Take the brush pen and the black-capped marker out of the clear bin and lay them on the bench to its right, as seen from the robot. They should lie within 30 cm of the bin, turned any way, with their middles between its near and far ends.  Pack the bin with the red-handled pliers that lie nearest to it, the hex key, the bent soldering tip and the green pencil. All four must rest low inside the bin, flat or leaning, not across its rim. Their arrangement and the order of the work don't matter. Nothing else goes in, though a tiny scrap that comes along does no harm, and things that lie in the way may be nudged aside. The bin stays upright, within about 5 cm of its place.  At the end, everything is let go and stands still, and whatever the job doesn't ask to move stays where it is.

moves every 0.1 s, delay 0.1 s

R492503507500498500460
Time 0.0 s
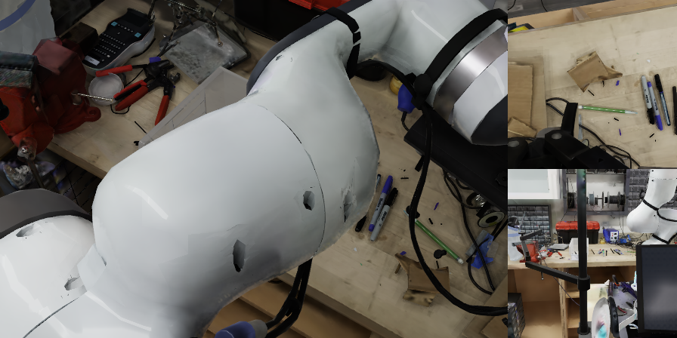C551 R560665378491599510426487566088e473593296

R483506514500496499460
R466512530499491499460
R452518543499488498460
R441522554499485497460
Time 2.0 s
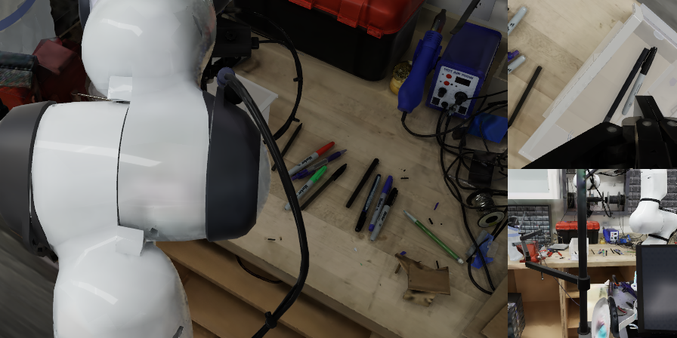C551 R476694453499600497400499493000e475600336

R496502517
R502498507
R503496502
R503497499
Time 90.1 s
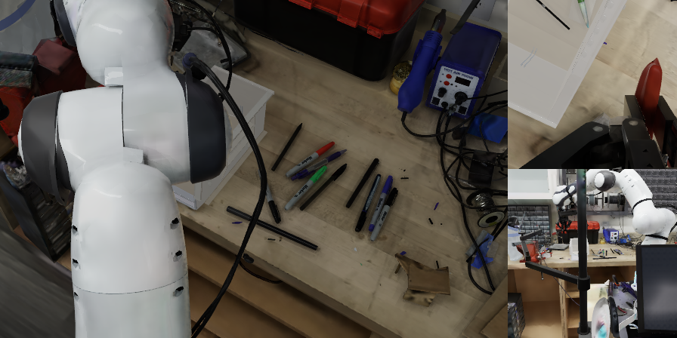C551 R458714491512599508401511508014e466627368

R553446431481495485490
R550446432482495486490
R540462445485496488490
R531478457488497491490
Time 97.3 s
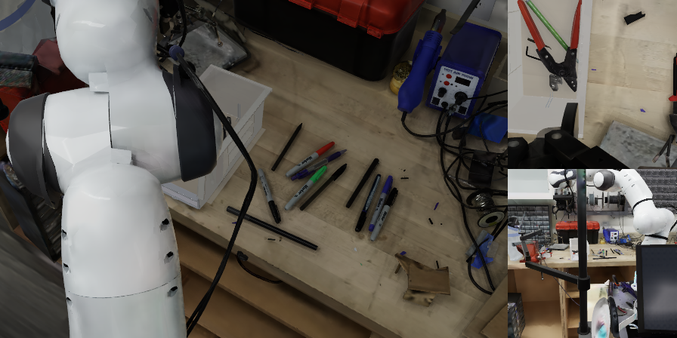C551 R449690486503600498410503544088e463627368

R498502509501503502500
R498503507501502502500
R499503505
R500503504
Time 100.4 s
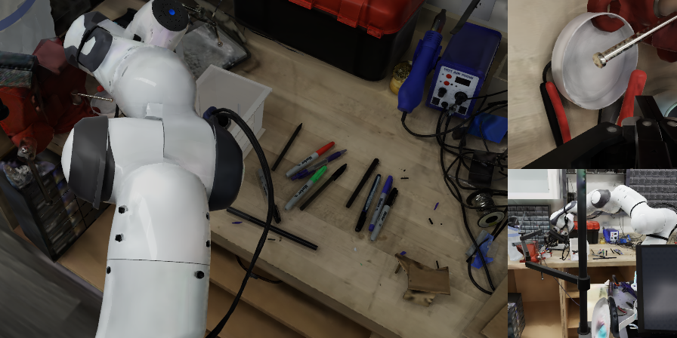C551 R420748512452581535430441541000e469655381

R498511507504499498500
R499506506504498498500
R499503506504498498500
R499503504504498498500
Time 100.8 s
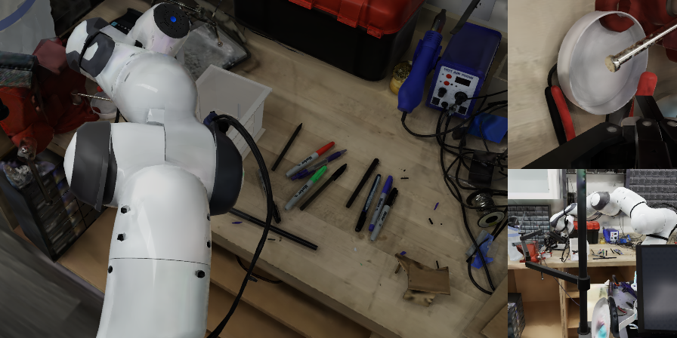C551 R420751513452580536431440541000e468658382

R499504503504498498500
R499505503503499498500
R499504502
R500502502
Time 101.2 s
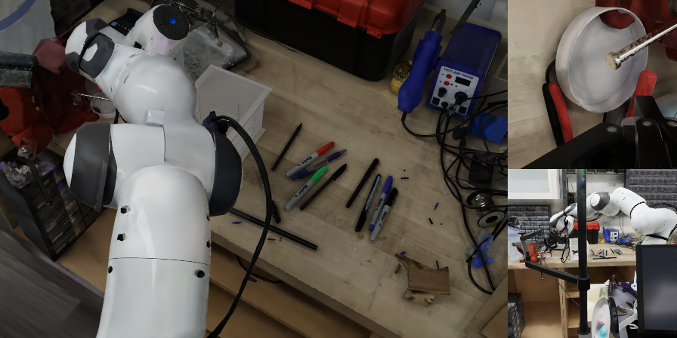C551 R420751514452580537429440538000e468659382

R501501501
R502500501
R503500500
hold
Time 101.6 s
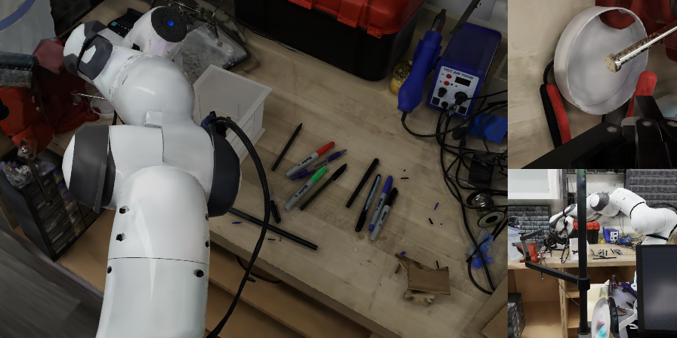C551 R420752514453580538429440537000e468659382

hold
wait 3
R498505497
R496510495
R496516494
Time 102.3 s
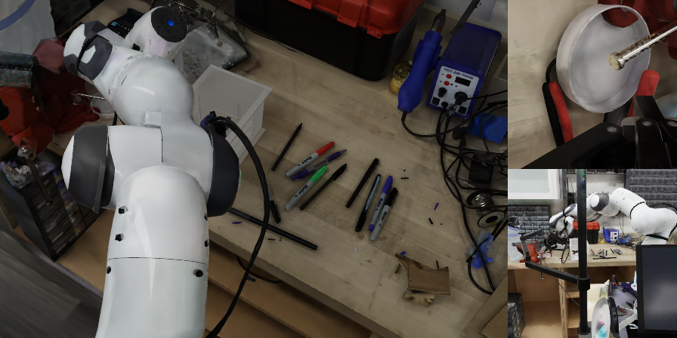C551 R420752514453580538429440537000e467660382

R496520494
R498520494
R499518495
R500513496
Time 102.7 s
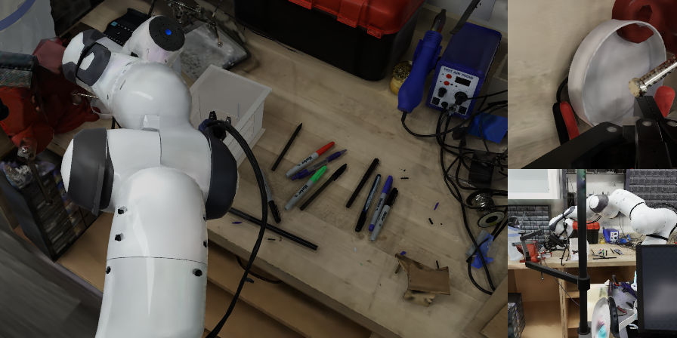C551 R419757513453580537429441538000e467661382

R500510497
R499506499
R499504501
R498502505
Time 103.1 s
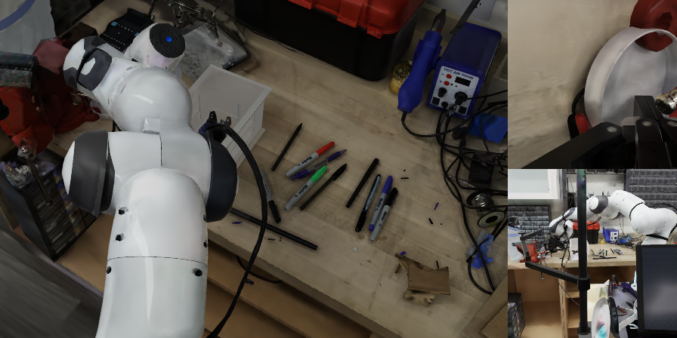C551 R419760512453580537429441538000e467663382

R497501508
R496501510
R495503511
R495503511
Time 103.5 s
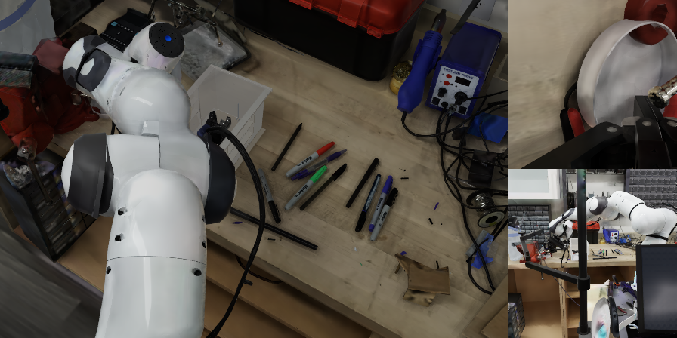C551 R418760514453580539429440537000e466665383

R496504511
R497503511
R498504511
R499504507
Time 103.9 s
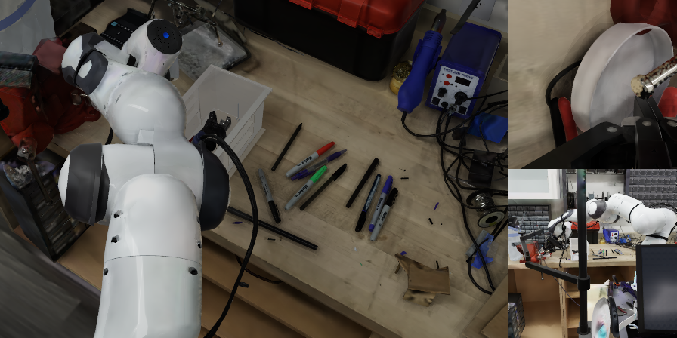C551 R417759517453579539429440536000e464670383

R500505507
R500505506
R501504507
R502504507
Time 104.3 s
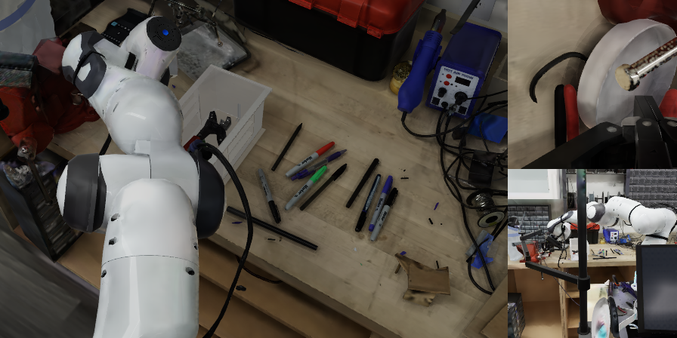C551 R416759520452579539429439536000e462675383

R503504505
R504505503
R505505501497501499500
R506505499497501499500
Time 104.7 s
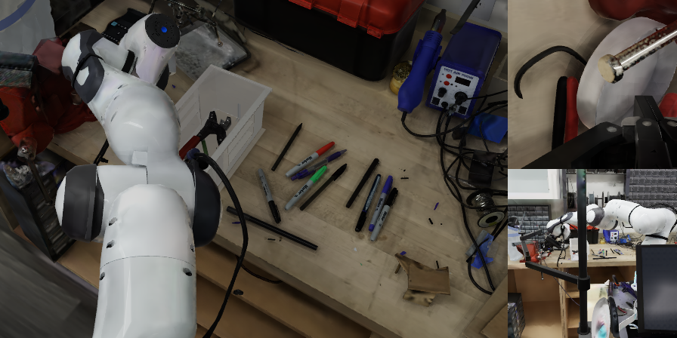C551 R415759521452578539429439535000e461679382

R507505499497501499500
R507505498497501499500
R506504498497501499500
R505503499
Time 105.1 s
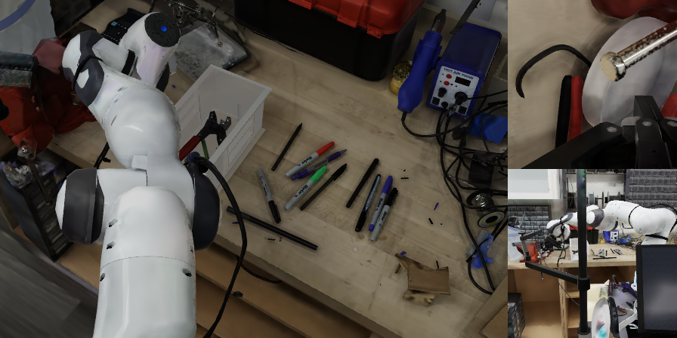C551 R415760521452579538429440536000e461681382

R504502499
R503501500
hold
hold
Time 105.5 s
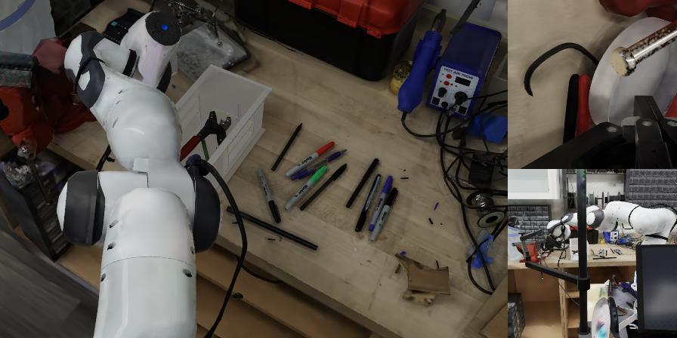C551 R416760521453580537429441538000e461682382

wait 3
R501494495
R503488491
R506474486
R508460482
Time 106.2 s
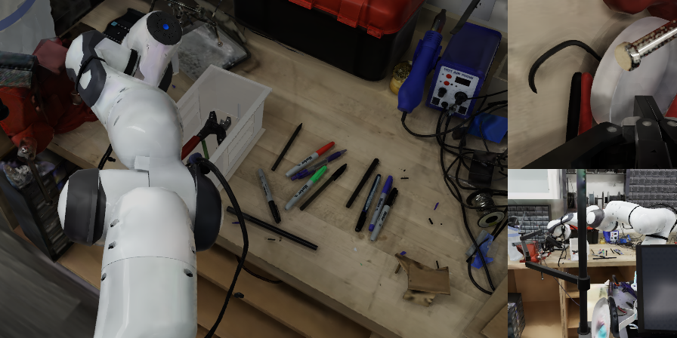C551 R417760521453580537429441538000e462679382

R511439475
R513423467
R519415457496497495500
R525413447493497491500
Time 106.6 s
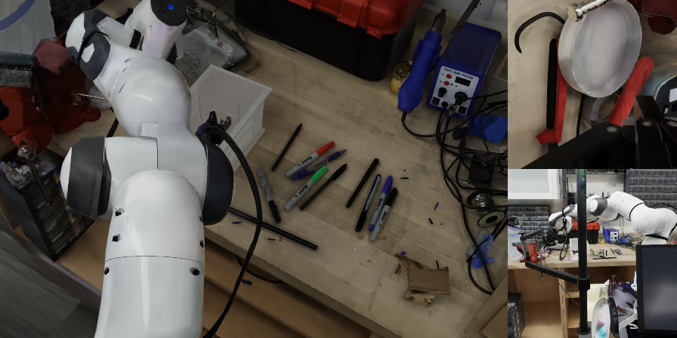C551 R421744520454580539429440538000e466662382

R533420435487497485540
R542427428482498479540
R549432424479499475540
R550434425479500473540
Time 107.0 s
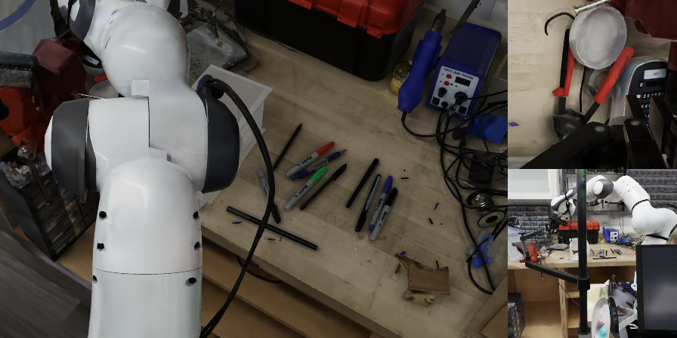C551 R430720508464589527420456541016e468638375

R546436429480500474540
R542439434481500475540
R531451452485500481540
R520461470489499485540
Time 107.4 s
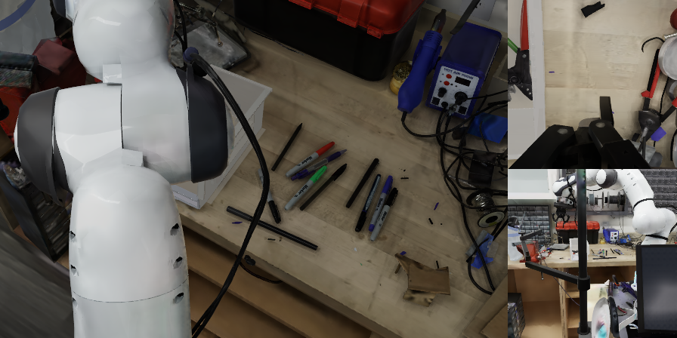C551 R446701489491599506412489546052e466624366

R508478486494499492532
R499491495497499496523
R494498500499499499514
R492501502500499500505
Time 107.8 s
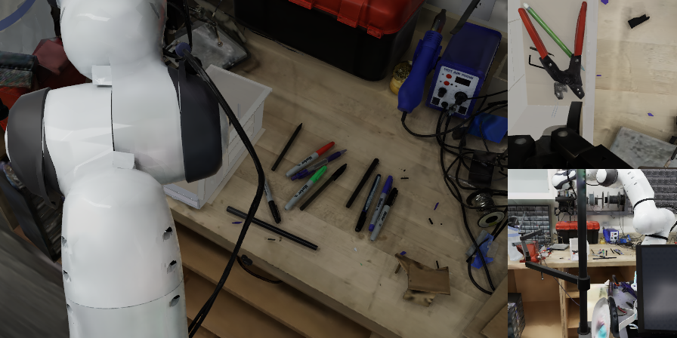C551 R452693483500600499412501547086e465622364

R492500502
R491499502
R492498502
R494498501
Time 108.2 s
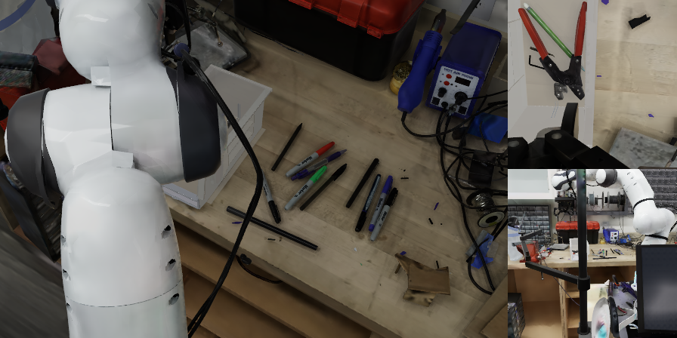C551 R451693484501600499412502547088e465623365

R497499500
hold
hold
hold
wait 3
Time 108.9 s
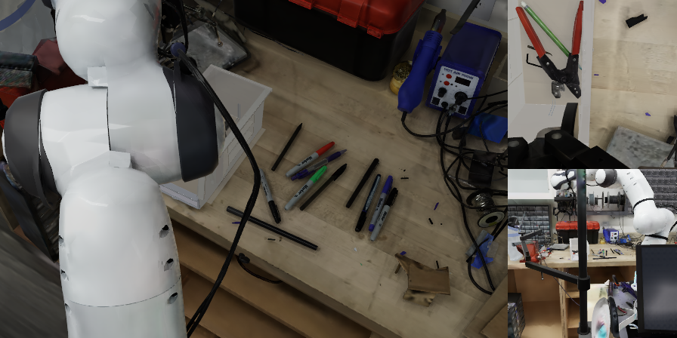C551 R450693484501600499412502547088e464623365

hold
hold
hold
hold
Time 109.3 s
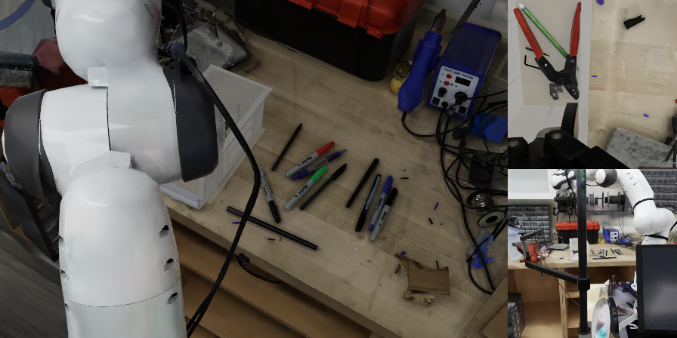C551 R450693484501600499412501547088e464623365

hold
hold
hold
hold
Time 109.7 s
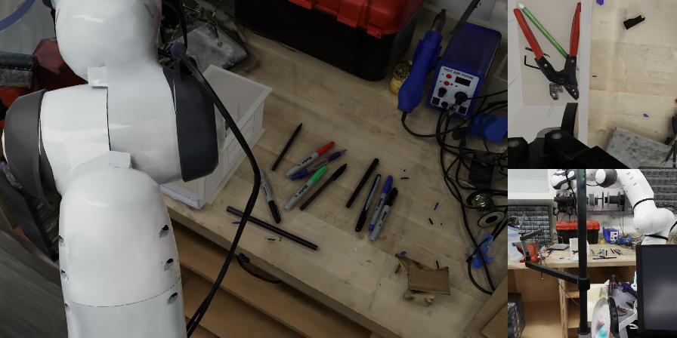C551 R450693484500600499412501547088e464623365

hold
hold
hold
hold
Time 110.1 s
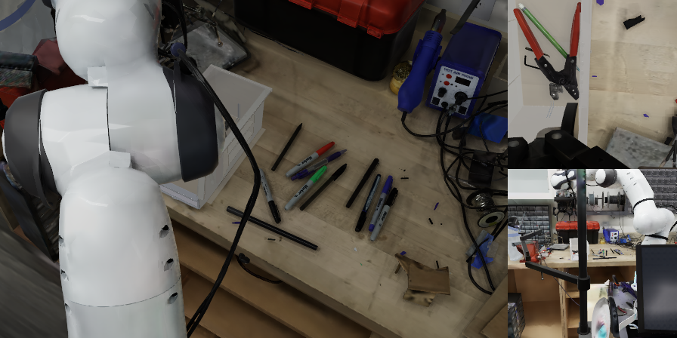C551 R450693484500600499412501547088e464623365

done
